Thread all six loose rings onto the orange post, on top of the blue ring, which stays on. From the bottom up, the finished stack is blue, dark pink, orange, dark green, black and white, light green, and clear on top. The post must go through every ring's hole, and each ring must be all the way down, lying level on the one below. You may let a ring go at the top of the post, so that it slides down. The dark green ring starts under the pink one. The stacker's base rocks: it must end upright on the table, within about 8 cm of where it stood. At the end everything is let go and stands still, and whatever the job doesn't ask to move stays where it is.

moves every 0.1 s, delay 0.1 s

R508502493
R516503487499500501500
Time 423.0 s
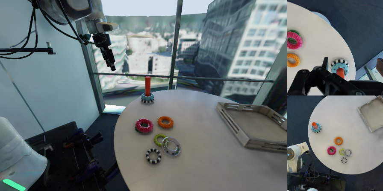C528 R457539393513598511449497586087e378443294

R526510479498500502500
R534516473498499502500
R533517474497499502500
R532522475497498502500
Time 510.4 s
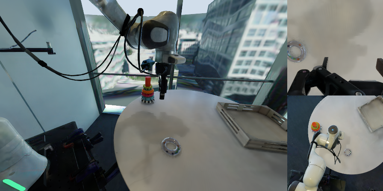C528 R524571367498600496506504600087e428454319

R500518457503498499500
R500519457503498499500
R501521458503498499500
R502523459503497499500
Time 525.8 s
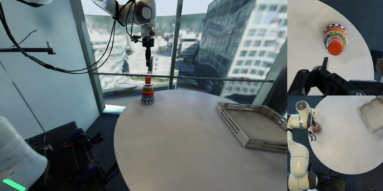C528 R508542433500600500504500600087e430465341

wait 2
R501502501
R501502501
R501502501
hold
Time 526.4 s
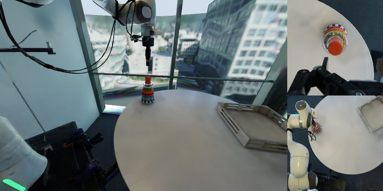C528 R508542433500600500504500600087e430466341

hold
hold
hold
hold
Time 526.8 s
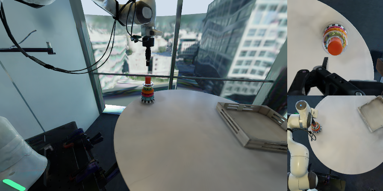C528 R508542433500600500504500600087e430466341

hold
hold
hold
hold
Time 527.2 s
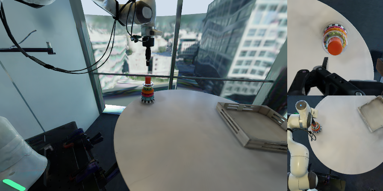C528 R509542433500600500504500600087e430466341

hold
hold
hold
hold
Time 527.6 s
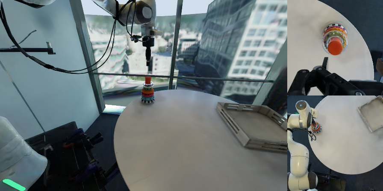C528 R509542433500600500504500600087e430466341

hold
hold
hold
hold
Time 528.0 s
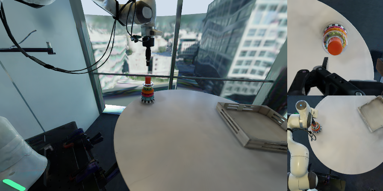C528 R509542433500600500504500600087e430466341

done
